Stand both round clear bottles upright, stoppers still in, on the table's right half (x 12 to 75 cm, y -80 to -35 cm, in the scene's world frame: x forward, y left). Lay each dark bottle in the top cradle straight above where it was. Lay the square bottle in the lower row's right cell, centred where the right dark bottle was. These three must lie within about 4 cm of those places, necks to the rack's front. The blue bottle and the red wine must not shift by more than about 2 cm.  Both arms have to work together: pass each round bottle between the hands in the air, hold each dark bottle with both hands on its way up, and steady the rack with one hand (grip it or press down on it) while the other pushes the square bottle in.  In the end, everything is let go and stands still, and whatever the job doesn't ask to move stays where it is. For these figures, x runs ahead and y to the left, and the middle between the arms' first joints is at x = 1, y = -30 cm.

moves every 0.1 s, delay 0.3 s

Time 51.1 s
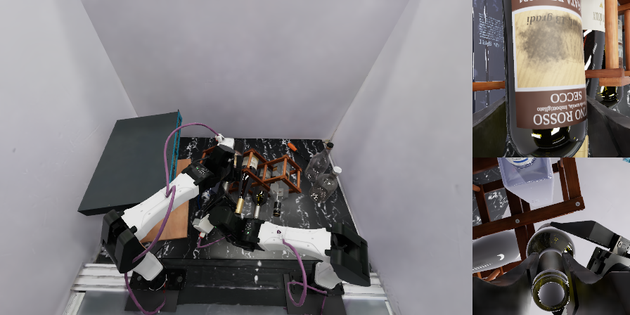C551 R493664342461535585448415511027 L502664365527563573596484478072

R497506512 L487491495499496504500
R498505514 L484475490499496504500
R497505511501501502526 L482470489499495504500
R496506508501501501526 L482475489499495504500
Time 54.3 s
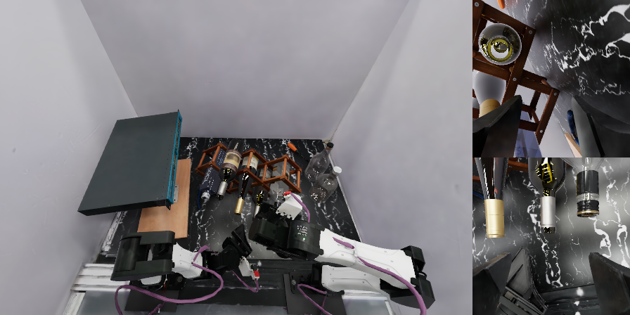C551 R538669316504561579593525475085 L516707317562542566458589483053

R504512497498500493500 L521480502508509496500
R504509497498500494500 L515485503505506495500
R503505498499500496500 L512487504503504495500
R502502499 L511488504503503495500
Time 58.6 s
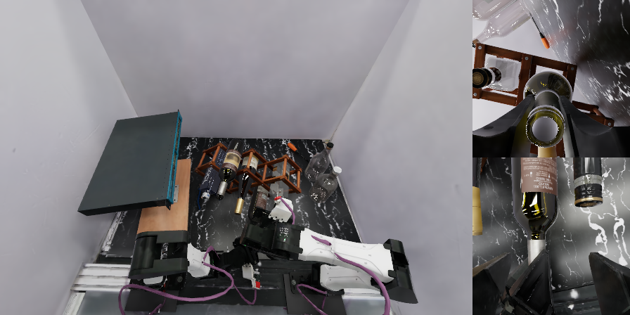C551 R536682315512564576595515473085 L528703311576538554448584515027

R489498507502500506500 L493489491499497494490
R494498505501500504500 L494489497499497494490
R496499504 L494489499499497493490
R498499504 L495489498499497493490
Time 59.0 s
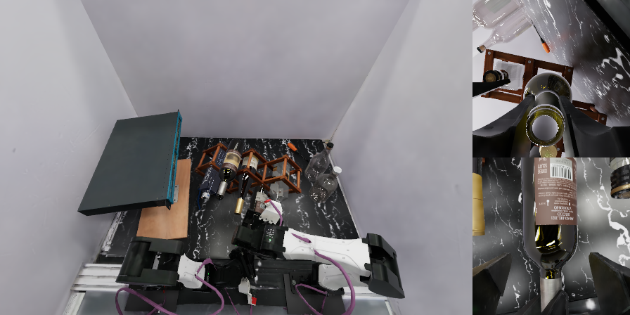C551 R529689317509564576595518473085 L526704301576539552447583515027

R499499504 L495489498499497493490
R499499503 L495489499499497493490
R499499502 L497490502500497494490
L497491505501496495490
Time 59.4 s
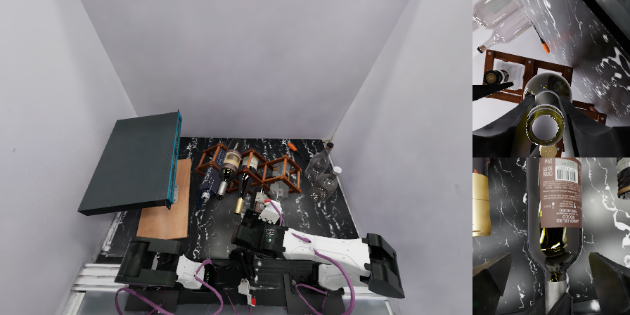C551 R528689318508564577594520474085 L525703301576539552447584515027

L498490508501496496490
L498490507502496496490
L498491507502496497490
L498493507503496498490
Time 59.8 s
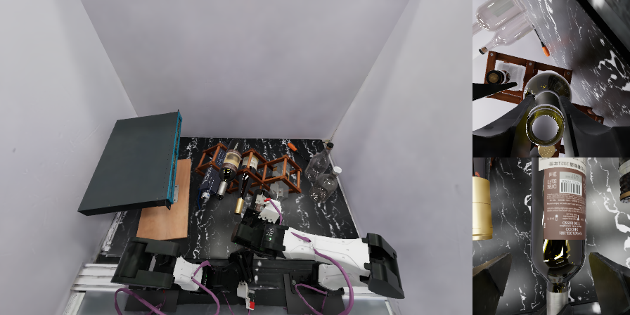C551 R528689319508563577594520474085 L525703298578539549449585514027

L498494507503497499490
L498495506503497499490
L499495505503498500490
L499497504
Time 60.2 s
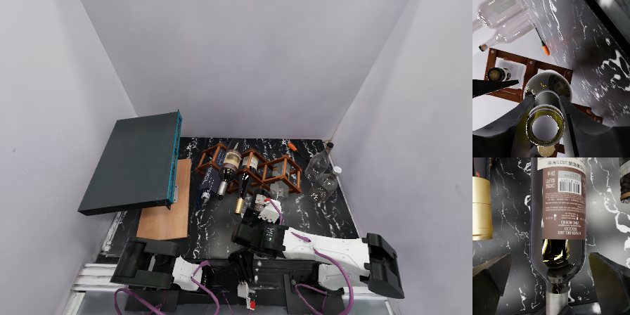C551 R528689319508563577594520474085 L525702299579537550452587512027

L500498502
hold
hold
hold
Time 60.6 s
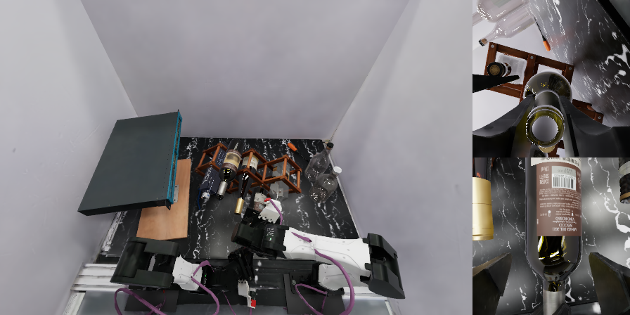C551 R528688319508563577594521474085 L524701300578535552452587512027

L502500499
L502500498
L502500498
L502500498
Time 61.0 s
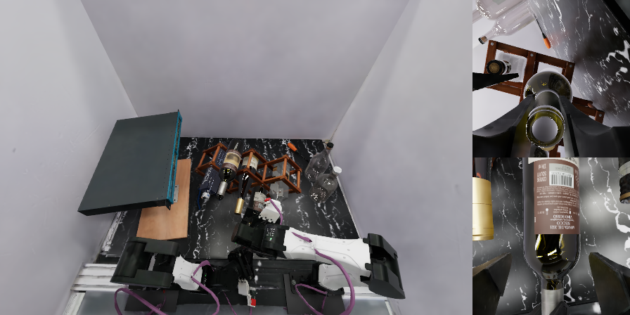C551 R528688319508563577594521474085 L524701300577535553452587513027

L502500498
R500514507 L502500498
R499527515 L502500498
R498536519 L502500498
R491536519 L502500498
R488528513 L502500498
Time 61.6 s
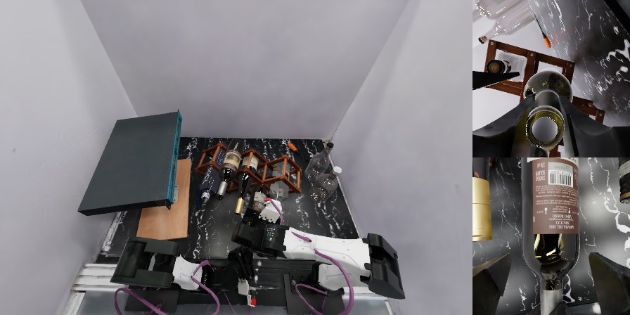C551 R529690320508563577594520473085 L524701301577535553452587513027

R490521509 L502499498
R491511505501498500472 L502499498
R492505504501498500472 L502499499
R495504502501499499479 L502499499
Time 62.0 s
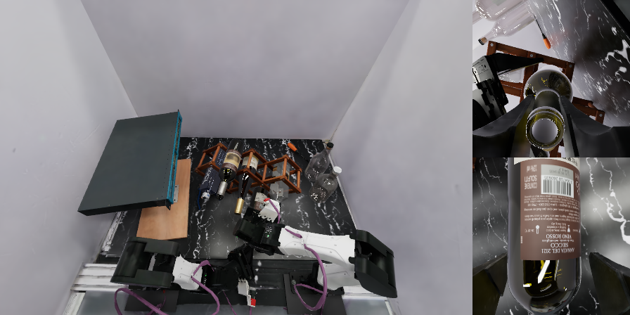C551 R530700324509564576594520472086 L524701300577535553451586514027

R498505501501499498486 L502500499
R498504501501499498485 L502500499
R498504501501499498485 L502500499
R499504501 L502499499
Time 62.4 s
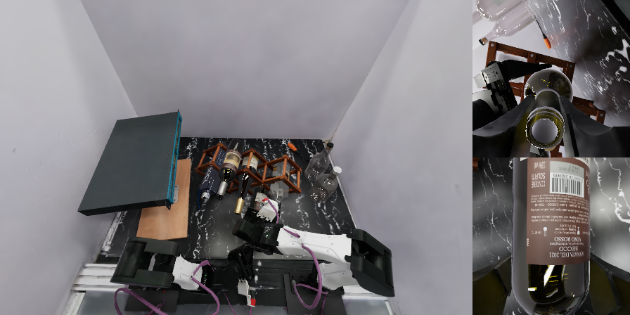C551 R528701325507564577594522473072 L524701300577535553451586514027

R499503501 L502499498
R499503499 L501499496
R499502497 L501499494
R497500484 L498498483499500499490
R495498472500499498490 L496497473
R493495457 L494496459499498499490
R492491450498498498490 L493494453498498498490
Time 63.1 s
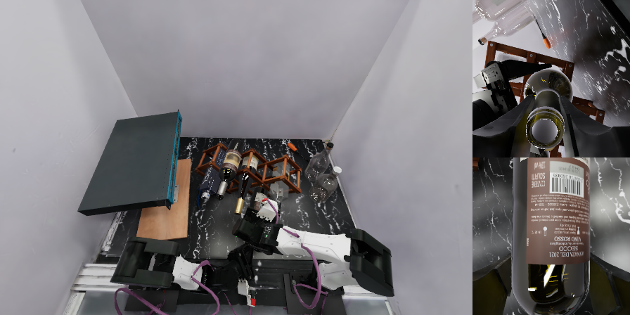C551 R528701325507563577594522473072 L524701301577536553451586514027

R495485448498498499490 L495488451498497498490
R497480449498498499490 L497483453498496499490
R498467458 L498471462499496500490
R497457467499499502490 L497461470499495500490
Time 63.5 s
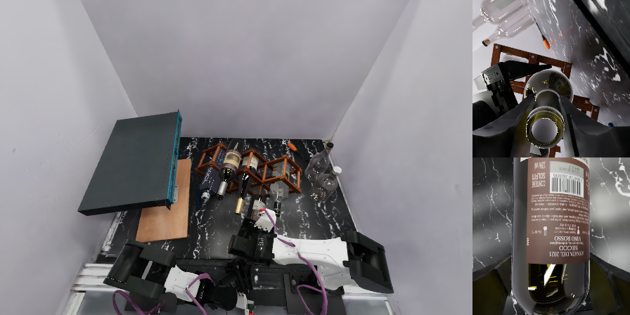C551 R525701314507563577595520475072 L522701289577536553451586513027

R497448478500500503490 L496452482500495501490
R497443484500500504490 L496448488501496502490
R499439494501501506490 L497447498505497503490
R500436501502501507490 L498446505508497504490
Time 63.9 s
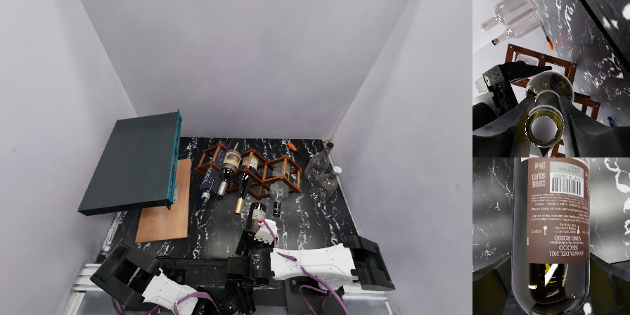C551 R525693302507564577596515479072 L522693277577535554453588509027

R500435509504501507490 L500447513510497505490
R501434515505501507490 L501447518511498505490
R502436525507501507490 L503450527512498505490
R502440531507501508490 L504455533513499506490
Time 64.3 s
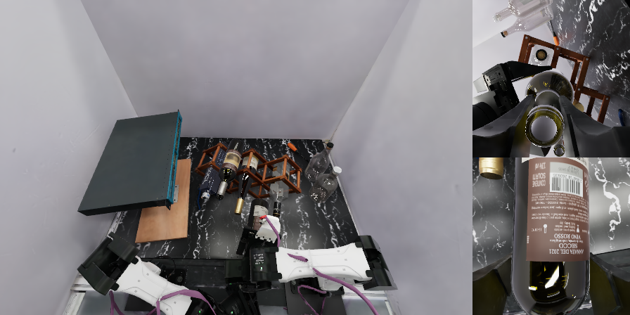C551 R525678300508563577597513480072 L524677275577534554456589506027

R504447537507501508490 L506462539512500506490
R505452541507501507490 L507466542512501507490
R505463549505500506490 L509476550510501507490
R505472555504499505490 L511484556508501506490
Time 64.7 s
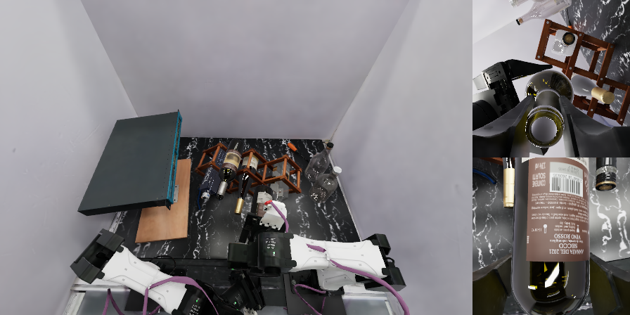C551 R527662307508560580597514480072 L525662282576530557458590510027

R505480561503497504490 L513491561506502506490
R504486562501495503490 L514495562504503505490
R504490560500494501490 L516499559502505505490
R505492558500493500490 L518501557501505503490
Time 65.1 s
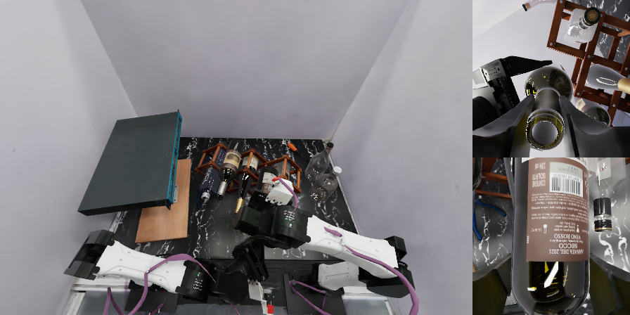C551 R531653323510557581595518475072 L527655299575528560456589514027

R506499553499492498490 L520506553499504502490
R506505550498492498490 L520511549497504502490
R504506539497492498490 L518512538497504502490
R503505530498492498490 L516512529497504502490
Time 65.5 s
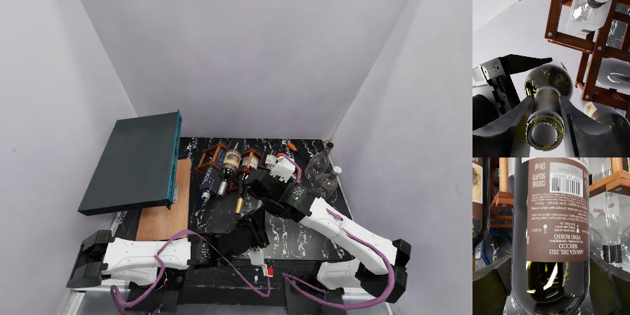C551 R534652341510557581594523473072 L530653317574529561453587516027

R500501515499493497490 L513508515498504501490
R499496506500493497490 L512504506499505501490
R499493500501494497490 L511502500500505500490
R499492499501494497490 L510501499500505500490
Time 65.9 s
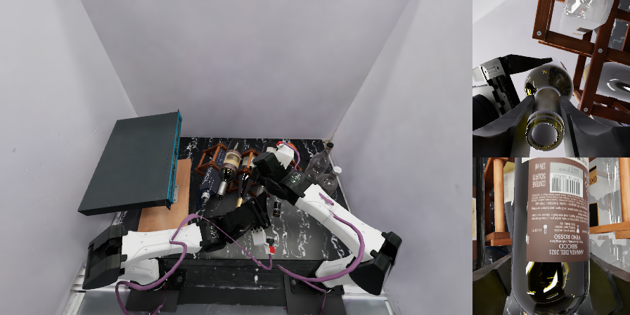C551 R537656356508560579594523473072 L533657332573532560452587512027

R499492498501494497490 L510501499500504500490
R499493498501494497490 L510501499500504500490
R499493498501495498490 L509501499500504500490
R499493498500496499490 L508501499500504500490
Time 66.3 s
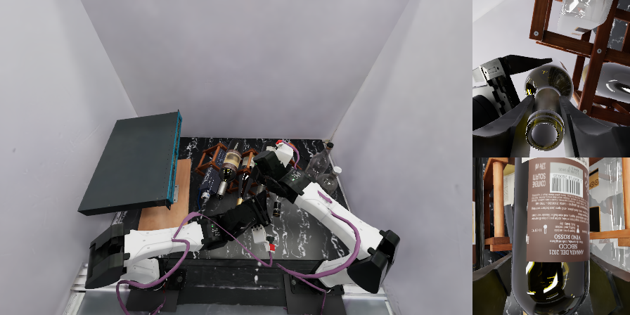C551 R537657357508561579594522474072 L533657333573533560451586512027

R498493498501497500490 L505500498500503500490
R497493498 L504499498
R497493498 L503499498
R497493498501499503490 L502499499
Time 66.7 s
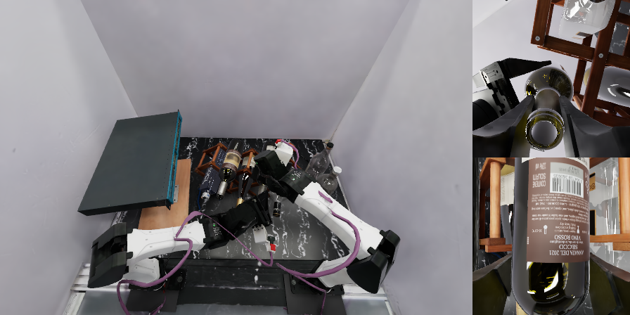C551 R538657358508561579595519476072 L534658333574533559451586513027

R497493498501499503490 L501499499
R497493498501500503490 L501499499
R497494498501500503490
R497495498501500503490
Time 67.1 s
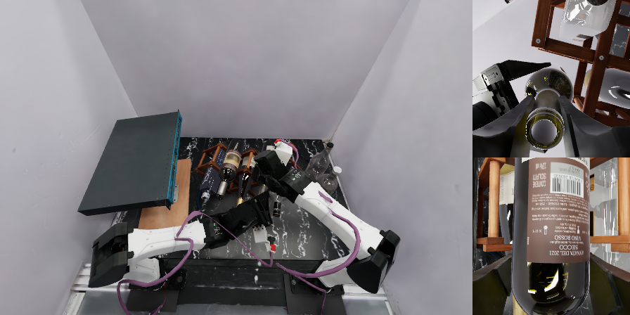C551 R538657358508560579596517477072 L535658333574533558451586514027

R497496499500500504490
R497497499500500504490
R496497499500500503490
R496498499500500503490
